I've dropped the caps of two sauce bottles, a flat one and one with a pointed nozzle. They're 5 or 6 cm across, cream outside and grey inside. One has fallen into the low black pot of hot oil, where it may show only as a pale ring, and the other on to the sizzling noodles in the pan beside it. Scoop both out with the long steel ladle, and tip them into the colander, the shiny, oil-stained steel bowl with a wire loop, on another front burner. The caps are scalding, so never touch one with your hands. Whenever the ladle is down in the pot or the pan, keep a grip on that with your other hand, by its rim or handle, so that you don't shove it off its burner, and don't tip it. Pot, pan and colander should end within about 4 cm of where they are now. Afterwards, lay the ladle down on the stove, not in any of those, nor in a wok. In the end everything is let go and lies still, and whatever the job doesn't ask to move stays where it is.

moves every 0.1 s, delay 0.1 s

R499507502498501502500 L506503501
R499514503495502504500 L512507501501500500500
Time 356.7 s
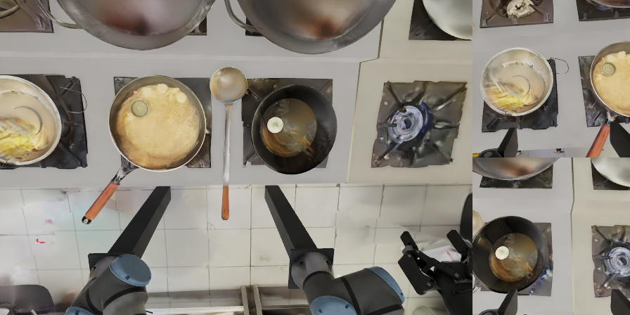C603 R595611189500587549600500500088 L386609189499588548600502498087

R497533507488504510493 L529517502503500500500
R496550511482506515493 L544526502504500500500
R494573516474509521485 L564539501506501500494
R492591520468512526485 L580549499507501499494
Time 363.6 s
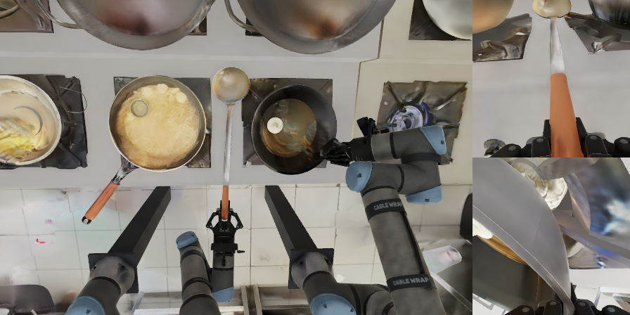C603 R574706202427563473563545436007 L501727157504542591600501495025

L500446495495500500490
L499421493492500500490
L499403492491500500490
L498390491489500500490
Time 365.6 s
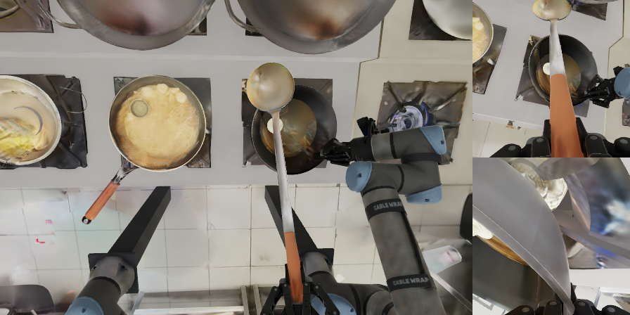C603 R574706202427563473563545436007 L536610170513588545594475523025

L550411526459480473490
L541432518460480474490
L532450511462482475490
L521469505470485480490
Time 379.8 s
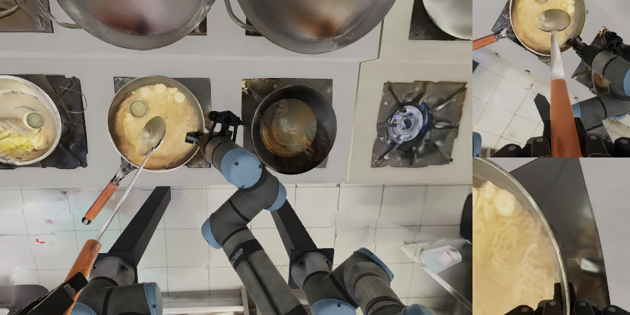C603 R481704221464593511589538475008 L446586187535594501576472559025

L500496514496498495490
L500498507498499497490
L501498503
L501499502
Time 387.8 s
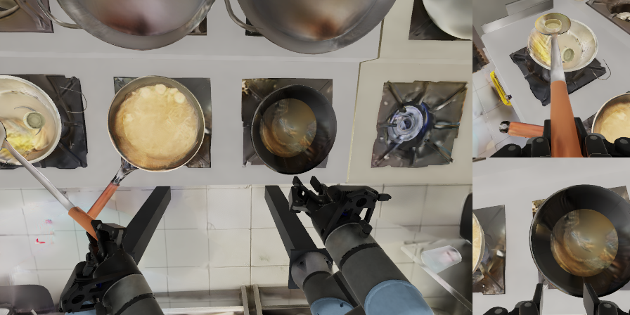C603 R546645203485594531598519491042 L427638180440572534550501586025

hold
hold
hold
hold
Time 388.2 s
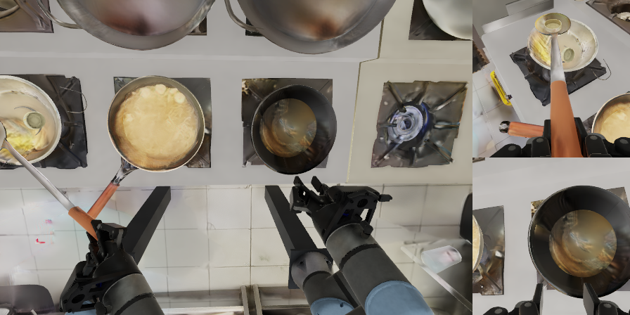C603 R547645203485594531598518491042 L427638180440572534550501586025

hold
L499501500496502502490
L499502499493504504490
L497505498483508509490
L496507498474512513490
L494511498462518519490
L493514498453522524490
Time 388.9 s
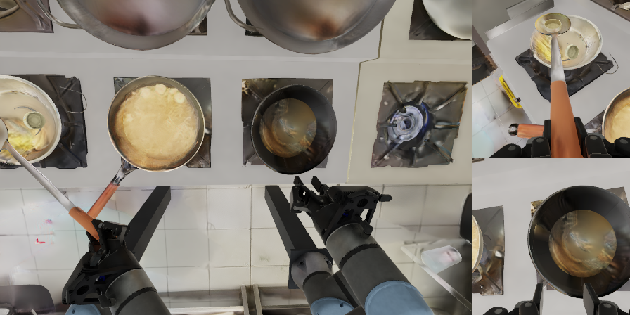C603 R547645203485594531598518491042 L426640179437572529555515582025

L493515499446526527490
L493515500442528529490
L495513501440530529490
L496512503439531529490
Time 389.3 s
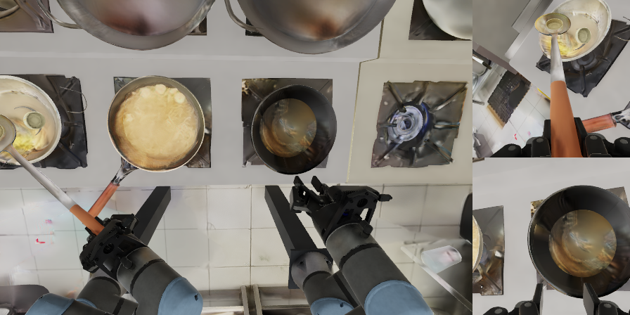C603 R547645203485594531598518491042 L424643179426565513560558555025

L498508506439531530490
L501504508439532531490
L504500509442531530490
L506496509445530529490
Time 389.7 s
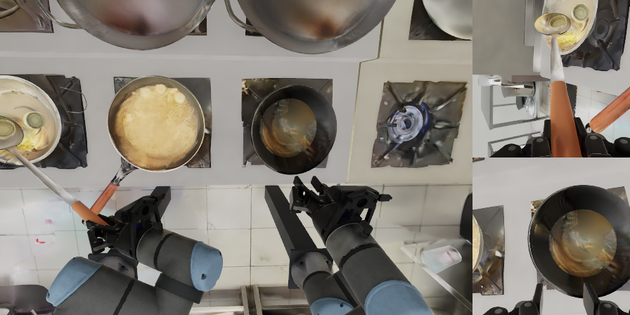C603 R547645203485594531598519491042 L423646180413548506549587503025

L501483502457523523490
L495472496469517517490
L494461495492504504490
L496454496512493493490
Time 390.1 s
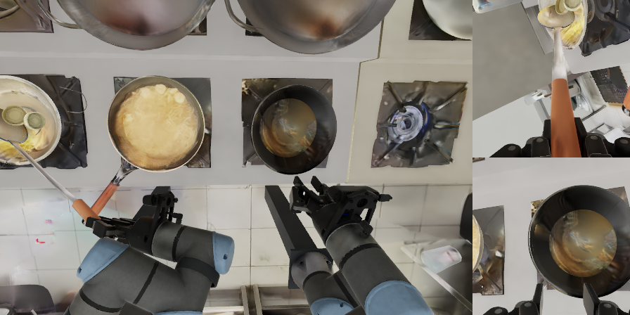C603 R547645203485594531598519491042 L424643180406532509526588461025

L505445499530485482490
L512439502541480474490
L532438504540487471490
L548438505536495470490
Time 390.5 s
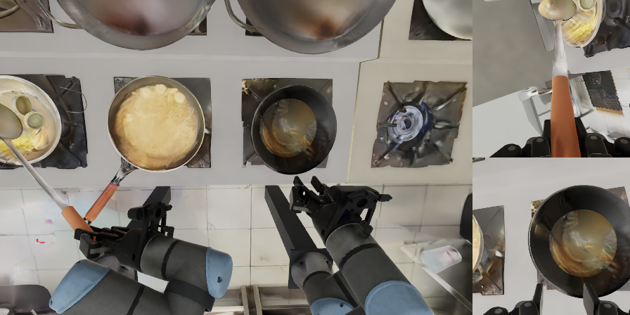C603 R547645203485594531598519491042 L424631180409540507538590479025

L561446502531503470490
L570453498528510470490
L574466491527513470490
L576477486527515470490
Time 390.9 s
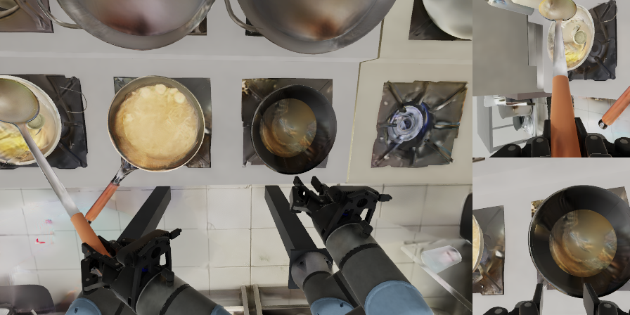C603 R547645203485594531598519491042 L437618180421558520560580503025

L577493479527516469490
L576506474527517469490
L576524469527517469490
L575537465527517469490
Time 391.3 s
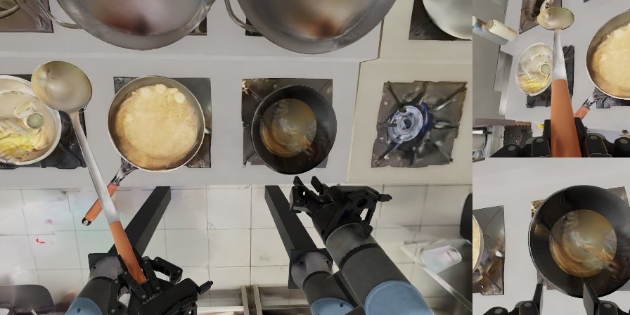C603 R547645203485594531598519491042 L457616175445569547581558510025

L574553462527516470490
L573564460526516470490
L570574460525515472490
L568580460523514473490
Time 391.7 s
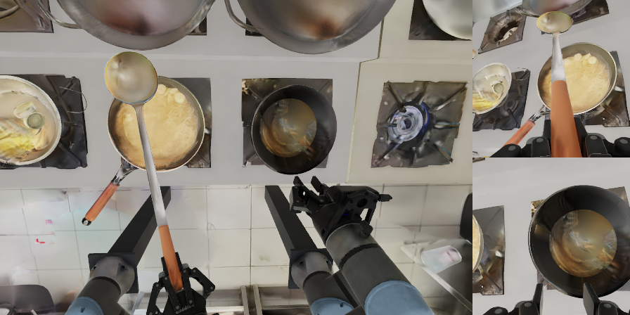C603 R547645203485594531598519491042 L475629166470567568594534508025

L564583462521513476490
L561586463519512478490
L553579467517510481490
L547572471515509483490
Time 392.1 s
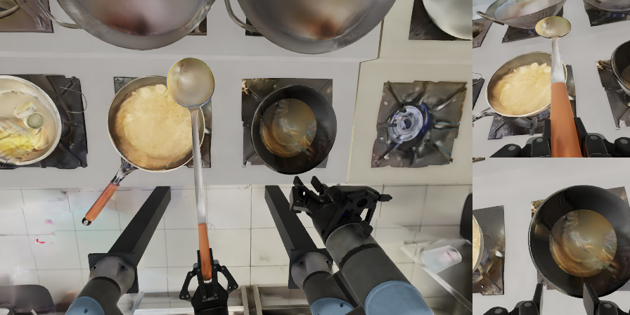C603 R547645203485594531598519491042 L491649157491558581599514501025

L535556477511507487490
L526543482508505490490
L516528488505503494490
L510516493503502496490
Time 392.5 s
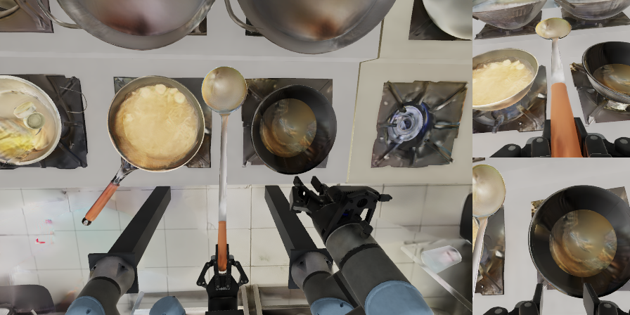C603 R547645203485594531598519491042 L499662152501552586600503497025

L505509496
L503504498
L501502499
hold
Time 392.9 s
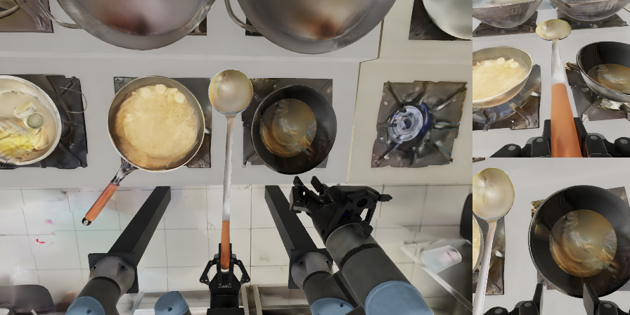C603 R547645203485594531598519491042 L500664151503550586600501496025

hold
hold
hold
hold
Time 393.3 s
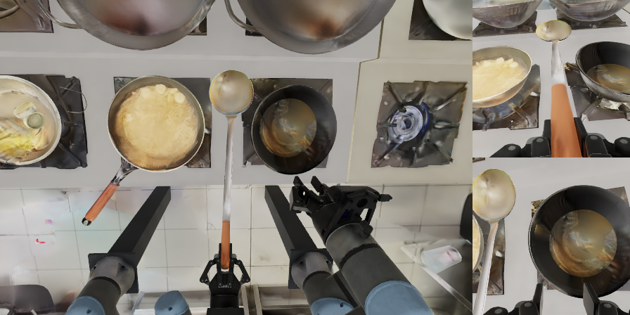C603 R547645203485594531598519491042 L500665151503550586600501496025

hold
hold
hold
hold
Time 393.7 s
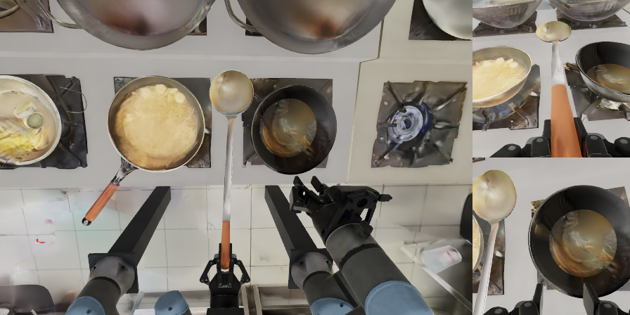C603 R547645203485594531598519491042 L500665151503550586600501496025

hold
hold
hold
hold
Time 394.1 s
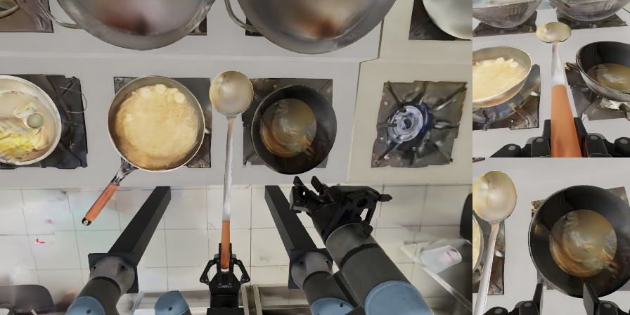C603 R547645203485594531598519491042 L500665151503550586600501496025

hold
hold
hold
hold
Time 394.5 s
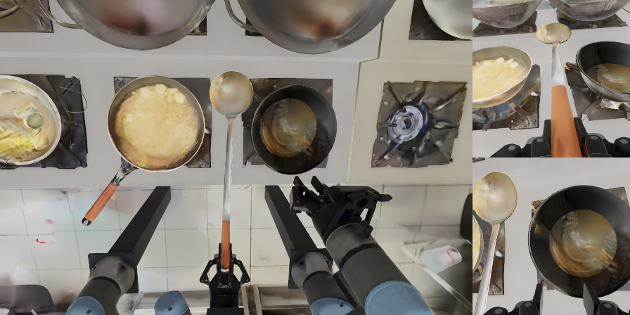C603 R547645203485594531598519491042 L500665151503550586600501496025

hold
hold
hold
hold
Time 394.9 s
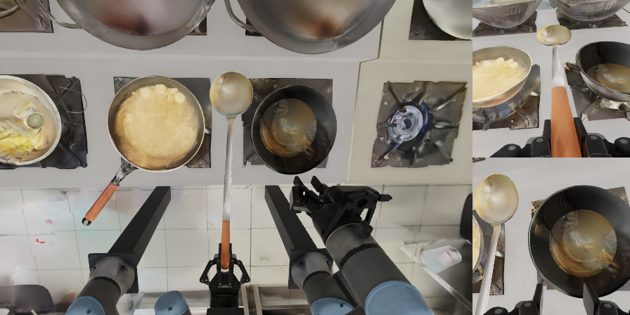C603 R547645203485594531598519491042 L500665151503550586600501496025

hold
hold
hold
hold
